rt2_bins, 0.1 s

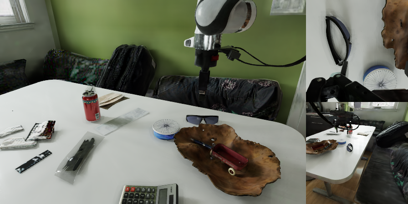R 643 1 143, -4 6 -100, -56 82 7, 89. Camera 238 556 439, 71 -57 -42, -63 -77 -3

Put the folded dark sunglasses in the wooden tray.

0 131 120 117 126 127 134 0
